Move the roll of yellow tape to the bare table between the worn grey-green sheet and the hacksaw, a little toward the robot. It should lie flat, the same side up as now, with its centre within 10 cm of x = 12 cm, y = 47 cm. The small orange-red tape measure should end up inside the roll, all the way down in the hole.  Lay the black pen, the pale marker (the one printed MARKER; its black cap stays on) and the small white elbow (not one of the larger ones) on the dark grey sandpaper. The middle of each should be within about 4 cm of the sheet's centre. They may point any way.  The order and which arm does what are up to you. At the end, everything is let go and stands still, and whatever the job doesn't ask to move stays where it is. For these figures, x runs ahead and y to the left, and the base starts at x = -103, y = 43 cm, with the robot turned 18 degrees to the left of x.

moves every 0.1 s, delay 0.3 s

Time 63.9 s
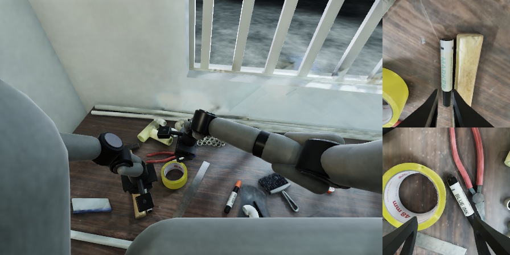C546 R487652358467594503512501599060e561577299 L459657323500600498407499463016e421539280

R497503502 L500503503
R498501502 L500501503
L501500503
L500500503
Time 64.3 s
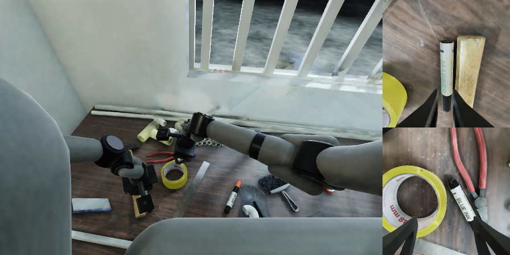C546 R486655358467594503512501599060e559578299 L459659323500600498407499463016e422541281

L500500503
L500500502
hold
hold
hold
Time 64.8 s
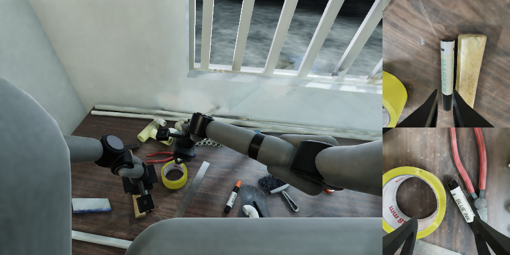C546 R486655358467594503512500599060e559578299 L459659323500600499407499463016e422541281

hold
R501506497500508500483 L501506502500500500514
R502512494500516500483 L501512503499500501514
R500518489499520500491 L501516502499500501509
R496518489498519501500 L501515500
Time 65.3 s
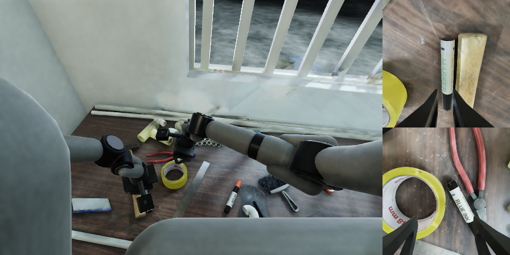C546 R486655359467594505514499599057e558579298 L459659324500600499407499463018e422542281

R495510493499511501500 L500510499
R494507496499505501500 L499507499
R495507499499503501500 L499505500
R496507500 L499505500
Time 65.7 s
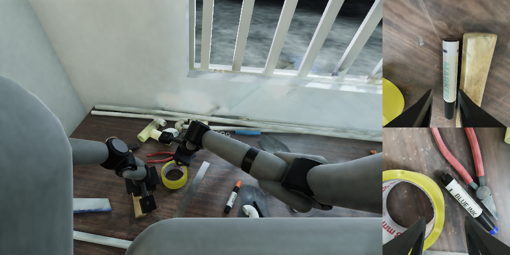C546 R487662357470594514537498593043e555586293 L459664325499600498407498463028e424545283

R497509499500502500500 L500504500
R497508500500503500500 L500504500
R496507500 L499504501
R496506500500502500500 L499505501
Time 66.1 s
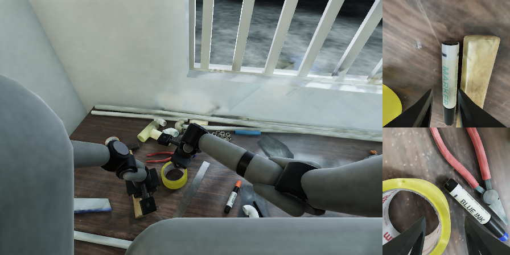C546 R485664357470594514541500591043e553588292 L459666325499600498407498463028e424547283

R498503501 L499503500
R498501499
hold
hold
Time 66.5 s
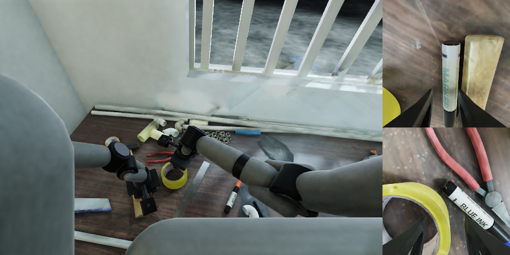C546 R485667357470594516544499590043e550589292 L459668325499600498407498463028e425548284

hold
L499503499
L498505499
L498507499
L499508500
L500506500
L499506499
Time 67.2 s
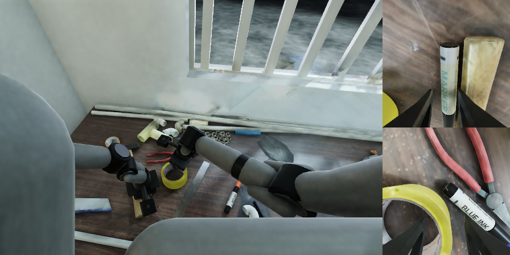C546 R484667357470594516545499590043e550589291 L458669324499600498407498463028e425549284

L499507499
L499506499
L500503498
hold
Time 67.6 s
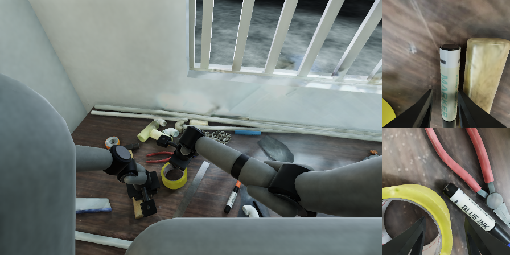C546 R484667357470594516545499590043e550589291 L458671325499600498407499463028e425551284

hold
hold
R500500500499500500460 L499500500500500500471
R500501500499500500460 L499500500500500500471
R500500500500500500471 L499500500500500500483
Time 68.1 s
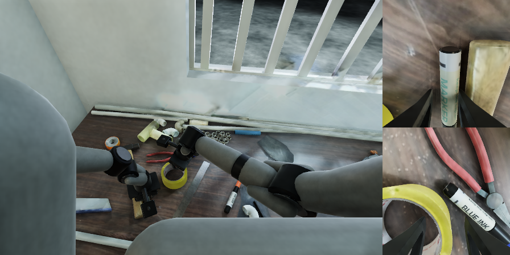C546 R484667357470594516545499590043e550589291 L458672325499600498407499463028e426551284

R500500500500500501487 L499500500500500500484
R500500500500500501487 L499500500500500500484
R499499501500500500487
R500487500 L500486500
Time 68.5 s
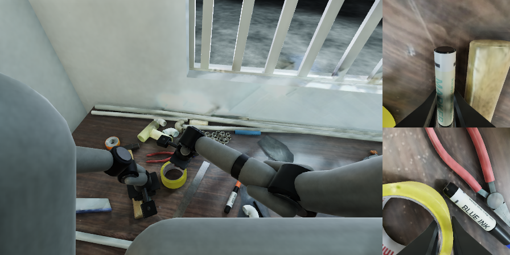C546 R484667357470594516545499589014e550589291 L458672325499600498407499463017e425551284

R500475501 L500471500
R498466502500499502490 L499460503
R499466502 L495460502
R500480502 L495477499
R501494500 L496492498
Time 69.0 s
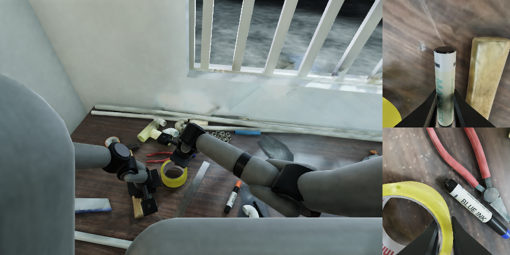C546 R485662356470594515546500589014e551589292 L460665325501600500407501464017e424547283

R502502498 L498500496
R501502498 L499501496
R500501498 L499501496
L499501496
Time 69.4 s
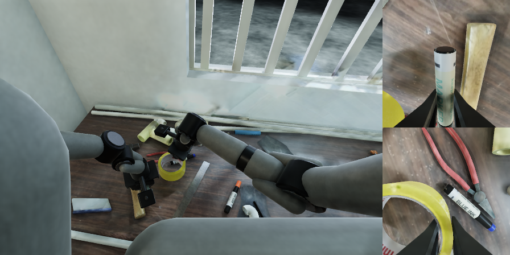C546 R484654358469594516545500589014e553587293 L459657327501600502407501463017e422541281

L500500497
L500500498
hold
hold
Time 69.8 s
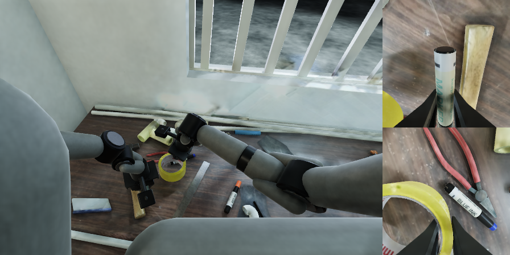C546 R484654357469594515545500589014e554587293 L459657326500600500407500463017e422541281

hold
R515500498500503500490 L510500499
R529500497500507500490 L520500497
R539503496500509499490 L527500497
R542507494499509498490 L531500499
R539504494500509499490 L529501499500501499490
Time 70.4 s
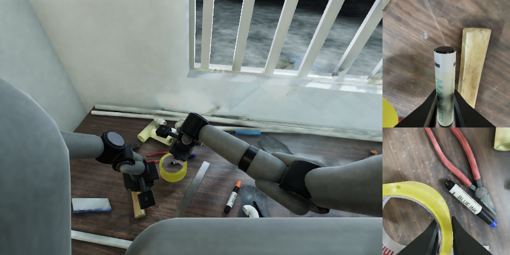C546 R486653357469594516546501589014e556588292 L460657325499600499407499463017e422541281

R538502496501509500490 L528501497
R538503494500509500490 L528500498
R539504493500509499490 L529500497501501500490
R539503494500509499490 L529500497
